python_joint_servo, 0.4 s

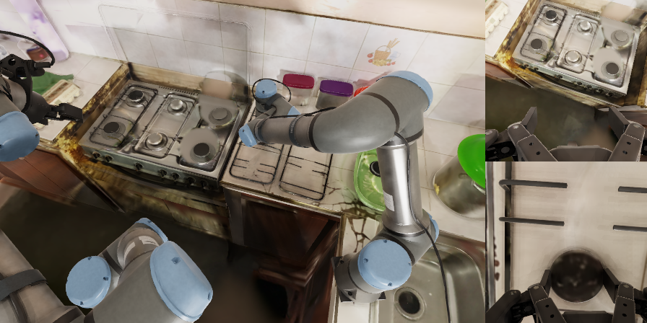R joints -55 -124 -98 -45 87 49, 605 -133 13, 7 -2 -100, -25 -97 0, 67. L joints -46 -53 -110 -85 71 40, 368 442 435, 48 1 -88, 0 -100 -1, 88. Camera -139 -22 956, 55 -1 -83, -5 -100 -2
right.servo_j([-0.952, -2.158, -1.712, -0.793, 1.516, 0.861])
right.gripper.move(0.067)
left.servo_j([-0.798, -0.921, -1.925, -1.491, 1.240, 0.699])
left.gripper.move(0.088)

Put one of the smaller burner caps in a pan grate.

right.servo_j([-0.953, -2.167, -1.711, -0.784, 1.516, 0.861])
right.gripper.move(0.058)
